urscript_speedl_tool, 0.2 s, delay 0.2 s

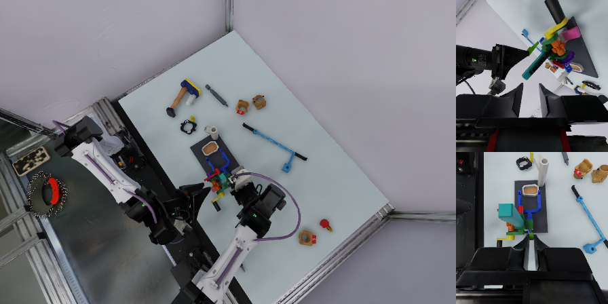R 28 812 98, -44 55 71, 85 0 53, 9. L -85 761 70, 80 53 29, -61 68 41, 36. Camera 955, 0 97 26, 100 0 0

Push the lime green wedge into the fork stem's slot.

speedl(in_tool([0.000, 0.002, -0.001, 0.01, -0.01, 0.00]), a=5) # right
rq_move(255) # right
speedl(in_tool([0.000, 0.000, 0.000, -0.02, 0.00, 0.01]), a=5) # left
rq_move(146) # left
